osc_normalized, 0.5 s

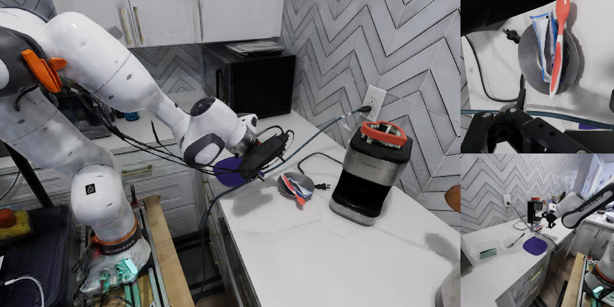R 500 -87 111, 64 -9 -76, -76 9 -65, 88. Camera 118 -553 593, 35 74 -57, 90 -44 -2

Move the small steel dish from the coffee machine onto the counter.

[-0.001, 0.001, 0.002, 0.000, 0.000, 0.000, -0.99]
